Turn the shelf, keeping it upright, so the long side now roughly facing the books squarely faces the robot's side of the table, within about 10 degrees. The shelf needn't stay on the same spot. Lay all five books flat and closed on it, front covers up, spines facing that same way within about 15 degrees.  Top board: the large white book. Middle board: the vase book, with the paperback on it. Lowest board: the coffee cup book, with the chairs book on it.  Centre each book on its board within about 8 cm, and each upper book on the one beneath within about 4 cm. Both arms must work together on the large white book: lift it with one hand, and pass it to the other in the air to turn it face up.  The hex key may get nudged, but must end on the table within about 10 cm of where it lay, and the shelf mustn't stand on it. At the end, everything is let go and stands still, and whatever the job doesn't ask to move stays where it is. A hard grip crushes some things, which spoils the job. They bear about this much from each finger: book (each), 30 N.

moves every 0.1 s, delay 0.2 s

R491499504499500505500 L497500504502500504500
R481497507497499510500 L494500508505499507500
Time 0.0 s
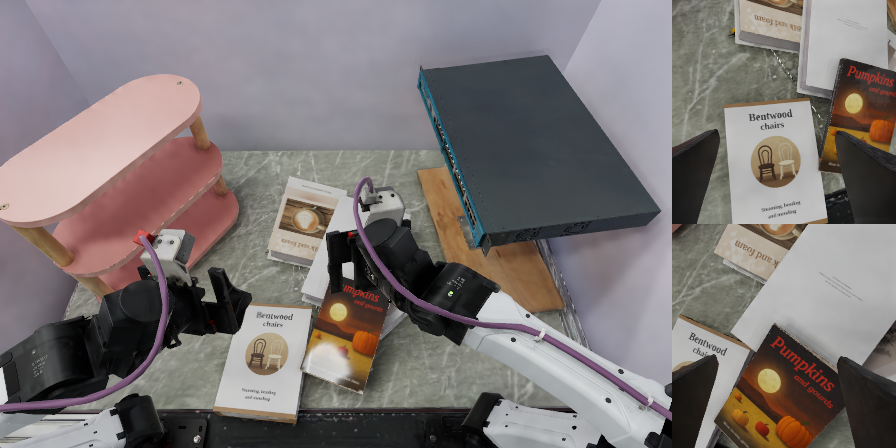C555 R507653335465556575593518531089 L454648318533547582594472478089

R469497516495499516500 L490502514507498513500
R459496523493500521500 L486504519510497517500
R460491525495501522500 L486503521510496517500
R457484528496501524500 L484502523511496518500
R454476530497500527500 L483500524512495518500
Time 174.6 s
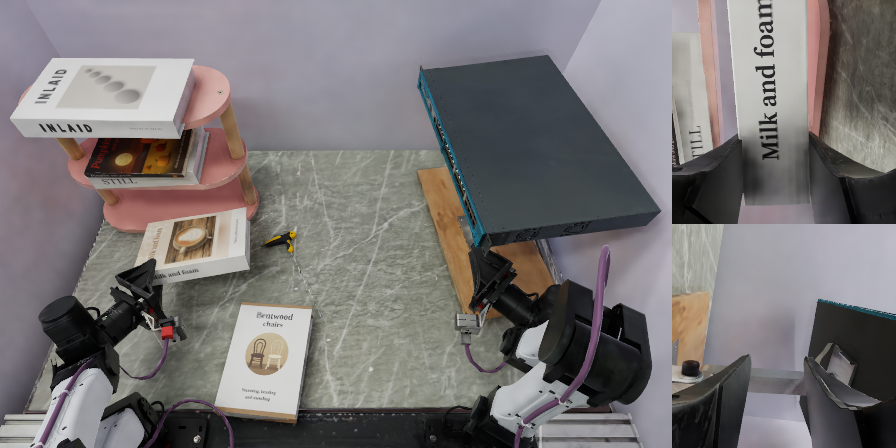C555 R568676352431503573481403486039 L410677343550521584504596473041

L498497503503503502490
L496493505508506505490
L485494512510507507490
L476497519511507508490
L472498529510506507490
L471492538510505507490
L476487537510504507490
L477488539509504506490
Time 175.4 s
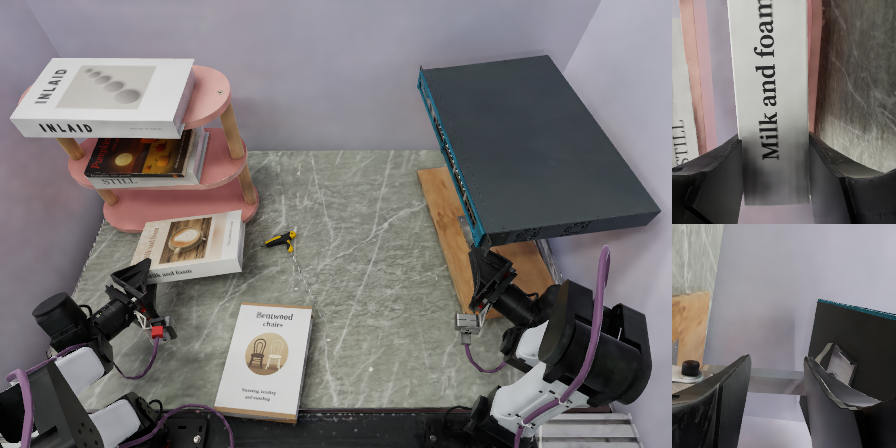C555 R568676352431503573481403486039 L403683349554520582502597475041

L480495540506504504490
L481501540503503501490
L482504542502504501490
L484504543502504501490
L484503542502504500490
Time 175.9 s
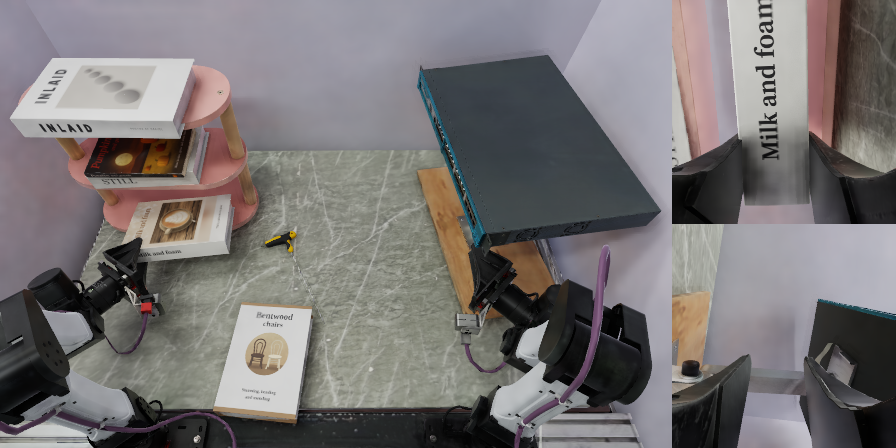C555 R568676352431503573481403486039 L395685362555518582499598479041

L487504538502503500490
L490504531502503500490
L493504527501503500490
L494503524
L497503520
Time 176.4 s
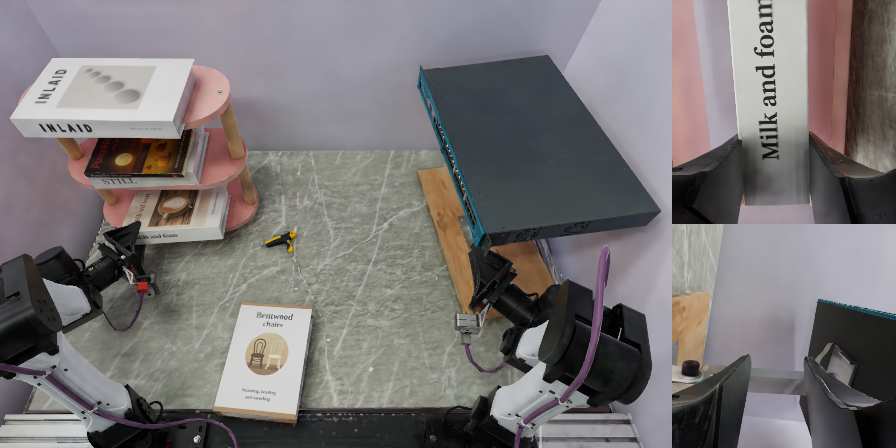C555 R568676352431503573481403486039 L389688374557518580498598480041

L499505516
L501506513
L500506513
L500503512
L500503512
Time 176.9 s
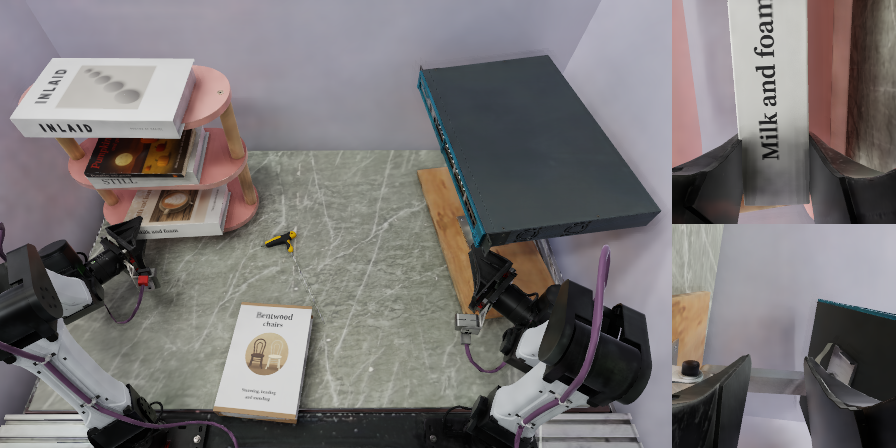C555 R568676352431503573481403486039 L388691379558517580497598481041

L500504511
L500504510
L500502509
L500501508
L500501508
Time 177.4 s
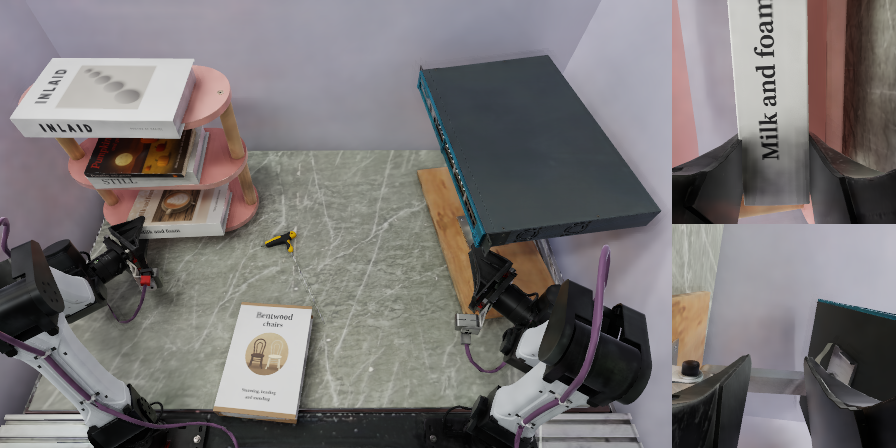C555 R568676352431503573481403486039 L388692380559517579496598482041

L500501508
L500501508
L499501506
L498501504
L498501502
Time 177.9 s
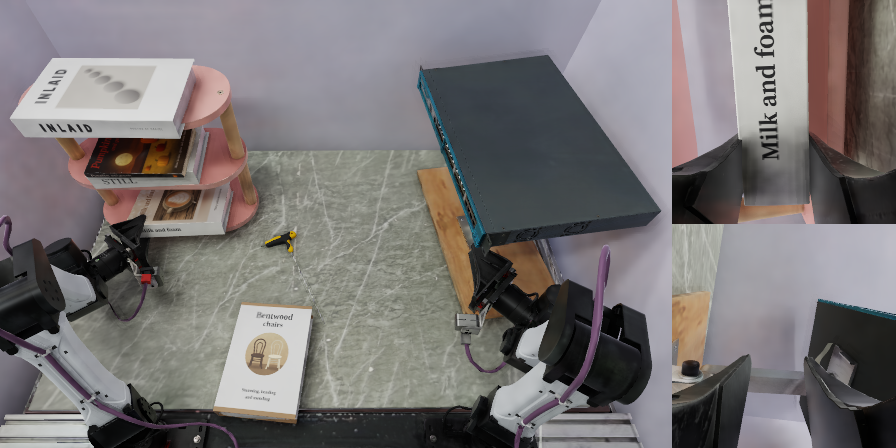C555 R568676352431503573481403486039 L389692381559517579497598482041

L498502501
hold
hold
hold
hold
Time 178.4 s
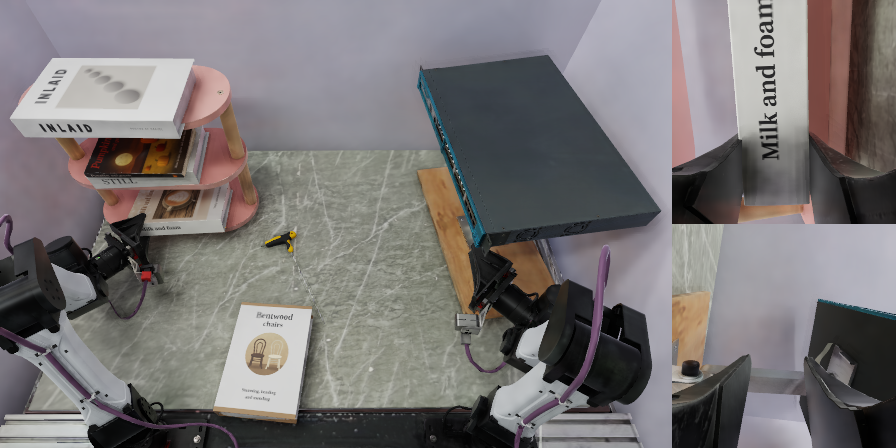C555 R568676352431503573481403486039 L388692382559517579497598481041

R494505503496499502500 L500503499499500499514
R488511505492499504500 L500505500
R474516506487496505500 L500509500497500498515
R464519507485494505500 L500511500496500498505
R461519506484493505500 L501512500495500498500
R461518506484493503500 L501513500494500497516
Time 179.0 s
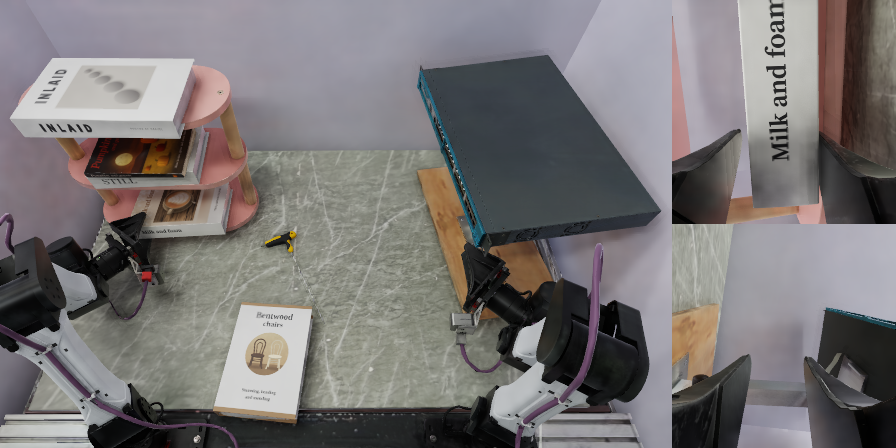C555 R561679353427506568485401493039 L388694382559517579498598480057

R461517506483492503500 L501513501493499497516
R460515506484491502500 L501513501492499496512
R458514505484490501500 L501509501493500497507
R458516503483490500500 L500507501495500498506
R459515502484490499500 L500505501496500498505
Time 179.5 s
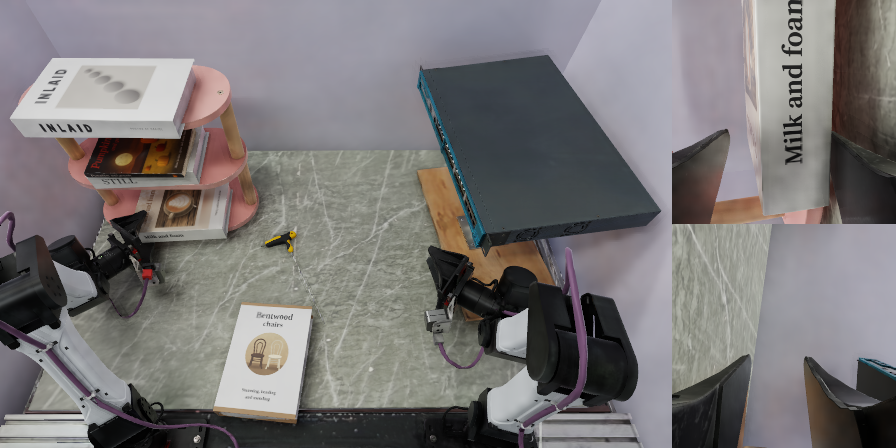C555 R545686354418515556488401509039 L388696383559520578501597474075

R459514501483490499495 L501504499497500499506
R458513500483490498495 L502505498497500499505
R460513500483490498500 L502505498
R458513499483490497494 L501502496499499501500
R458515497481490496494 L501500495501499502500
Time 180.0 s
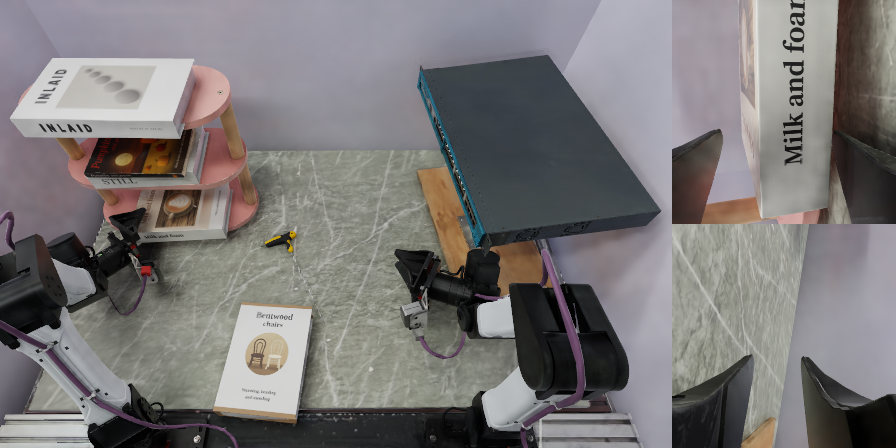C555 R528690354411525539483404523035 L387697384559521578503596472084

R460515496482491495495 L500499494502498503500
R459514494481490494494 L502498487503498504500
R459514493480490494495 L503499480503497504500
R462513493481491494500 L504498478503497504500
R460512491480491493494 L503498474502497503500
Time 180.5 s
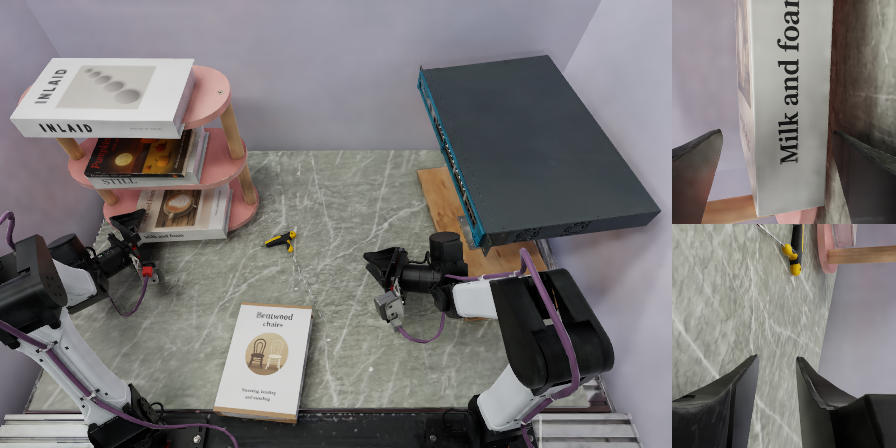C555 R512693354408535520474410536025 L388697383558522579501596473084

R459511489480491491494 L502499472501497502500
R462509490481492492500 L501500473500497502500
R461507489481492490495 L501501470498497500500
R462508486479492489495 L502503468497497499500
R467507487481493490500 L502503469496497498500
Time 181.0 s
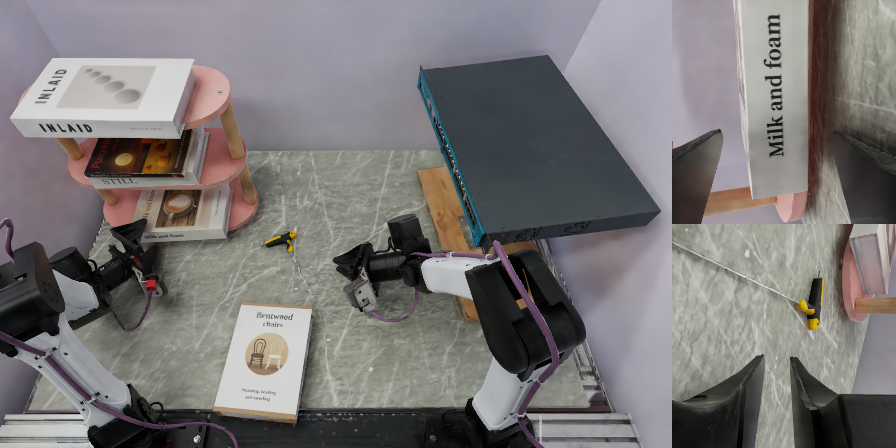C555 R496694352410544502462420547018 L390697375556522580500597474083

R464505485480493488494 L509502470492496495500
R464506482478493486495 L516500471488495492500
R471505484481495488500 L516500475489495492500
R470504481480495487500 L524496477486495490500
R473505478478495484500 L534496479483495488500
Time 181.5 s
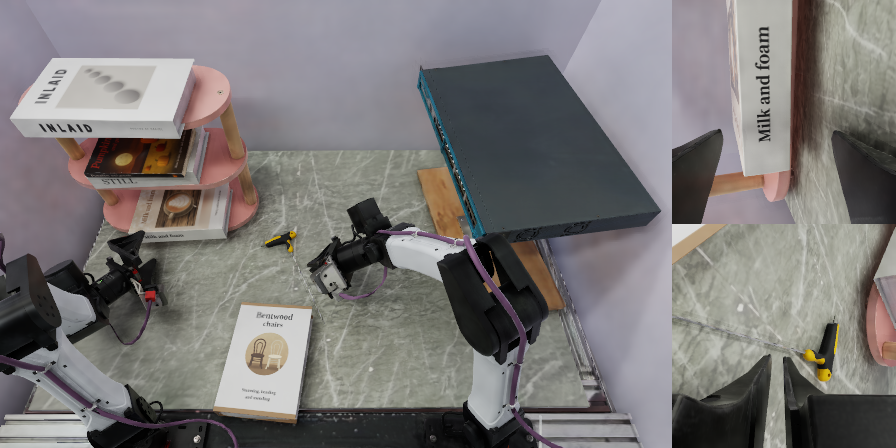C555 R480694351416552484448435555009 L392696367552526581505594467083

R477502483481496486500 L533500480483496488500
R478502481482497486496 L535499479483495488500
R484504476480498485500 L534503477481494487500
R485502480481498485500 L535508475481494487500
R484502481482498485496 L539505474481495487500
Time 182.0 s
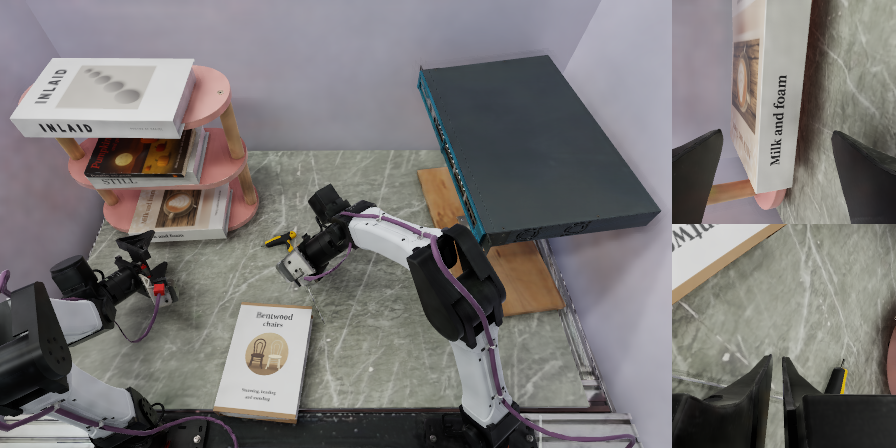C555 R471694348424559471439451562005 L402691363553530579513589457083

R488503478481499484500 L537506474480494488500
R491503478481499485500 L537509474479494488500
R493503478481500485500 L537509471478494488493
R495505478481500485500 L536511469477494488493
R497505478481501485500 L535514468477494488488
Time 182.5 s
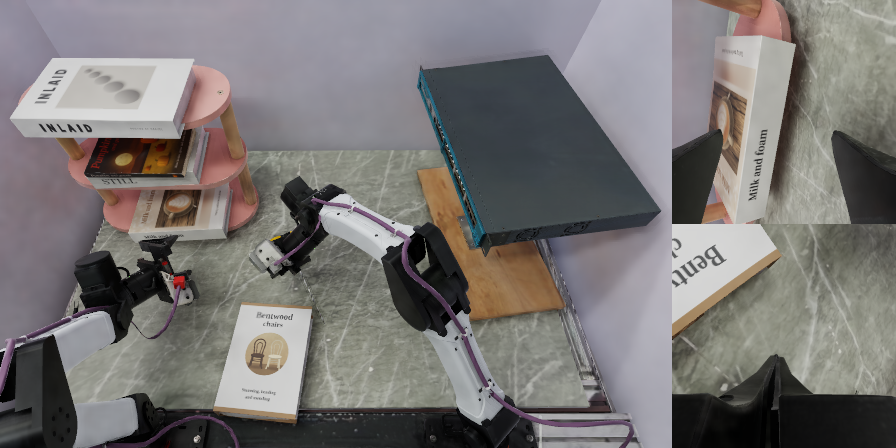C555 R463695346433563460432470567000 L418687357556537574522579444083

R498506479483501486500 L535514466477494488486
R499507479483501487500 L534513465477493489486
R499506480484501488500 L534512464477493490491
R498505485488501492500 L533510462477494491486
R498504487491500494500 L530510462477493492488
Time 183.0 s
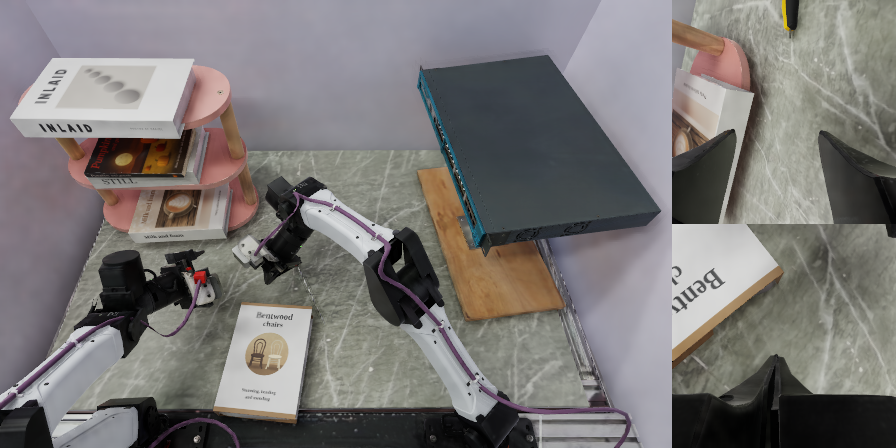C555 R460697344441564451430491571000 L435686347561545565531562428061

R497502489493500497500 L528508463478493493492
R495498491495500499500 L517504474483493495500
R496498490495500499500 L515500474485493495493
R497498489495499499500 L515497473485492496493
R497498489496499499500 L523496466484494495491
